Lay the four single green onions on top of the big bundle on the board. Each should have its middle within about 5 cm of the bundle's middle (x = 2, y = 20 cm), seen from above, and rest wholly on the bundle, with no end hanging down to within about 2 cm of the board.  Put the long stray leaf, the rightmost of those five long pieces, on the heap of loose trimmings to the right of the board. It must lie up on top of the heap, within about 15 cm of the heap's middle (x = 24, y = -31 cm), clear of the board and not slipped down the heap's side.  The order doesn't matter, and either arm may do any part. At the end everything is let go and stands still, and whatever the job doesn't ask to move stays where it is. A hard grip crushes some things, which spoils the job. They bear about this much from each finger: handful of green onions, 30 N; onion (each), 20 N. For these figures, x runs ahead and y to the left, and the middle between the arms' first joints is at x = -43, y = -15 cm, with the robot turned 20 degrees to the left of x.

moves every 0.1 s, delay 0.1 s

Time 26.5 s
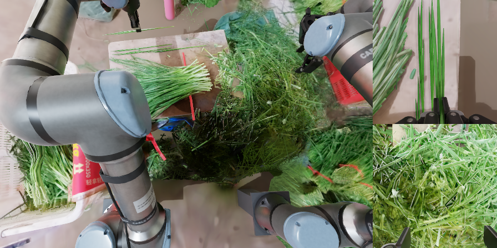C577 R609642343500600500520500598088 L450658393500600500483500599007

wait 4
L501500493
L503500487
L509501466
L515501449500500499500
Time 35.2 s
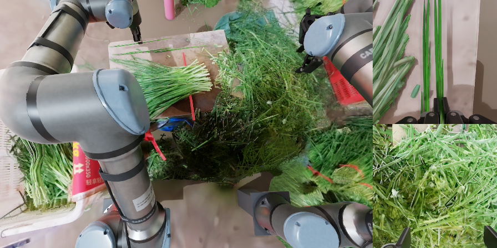C577 R609642344500600500520500598088 L448669389500600499481501598007

L510458476
L510471477
L507482484
L505489490
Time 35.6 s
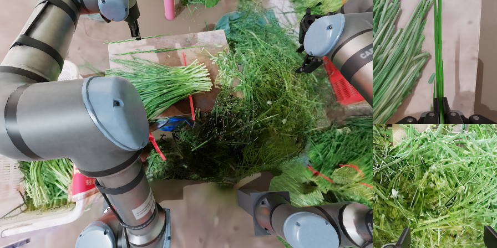C577 R609642344500600500520500598088 L450660383500600499481501598007

L504493494
L503495497
L502496498
L502497499
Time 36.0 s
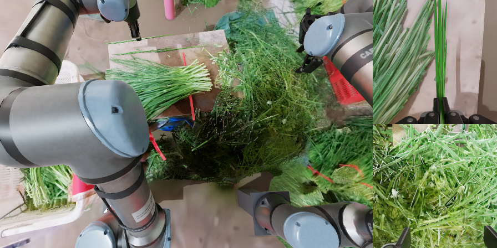C577 R609642344500600500520500598088 L450658382500600499481501598007

L501498500
hold
hold
hold
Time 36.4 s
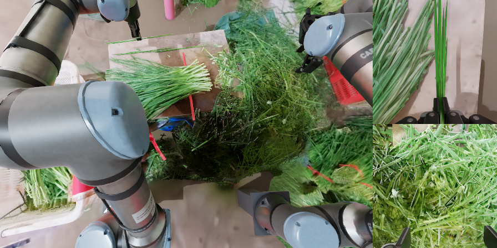C577 R609642344500600500520500598088 L451658382500600499482501598007

hold
L502500494
L504500487
L512500467501501499500
L518500449
L526501428501502498500
L532501411501502497500
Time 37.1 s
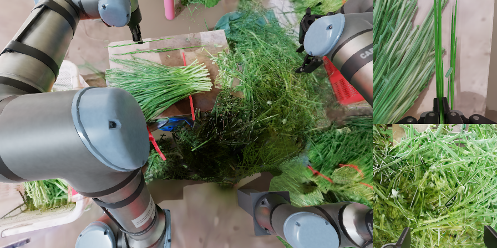C577 R609642344500600500520500598088 L454658373501600500482500598007

L536501400500503497500
L538501394500503496500
L536505399500503496500
L534509405501502496500
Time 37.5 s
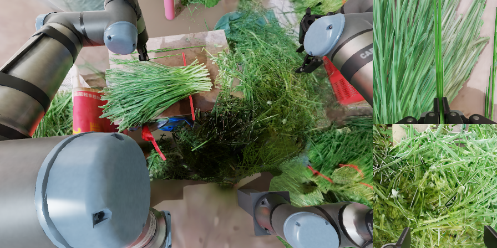C577 R609642344500600500520500598088 L463657350504600500485500599007

L526519427501502497500
L519527447
L511528467
L506526482
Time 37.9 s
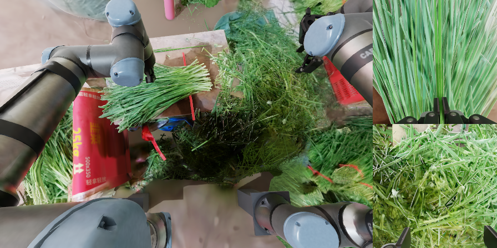C577 R609642344500600500520500598088 L469662334506600501486500599007

L503518490
L502512495
L501508497
L501505498
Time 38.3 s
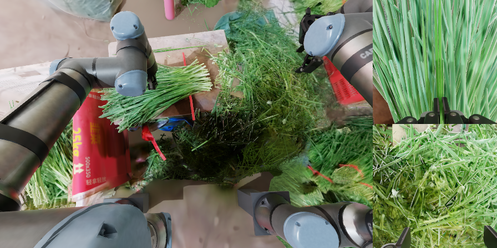C577 R609642344500600500520500598088 L469665331506600501486500599007

L500504499
L500503499
L500503499
hold
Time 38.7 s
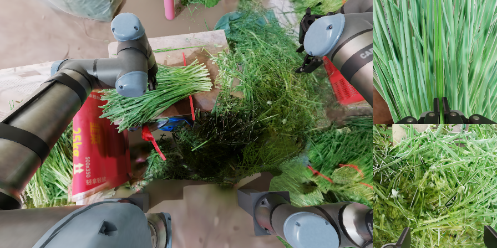C577 R609642344500600500520500598088 L470666331506600501486500599007

hold
hold
hold
hold
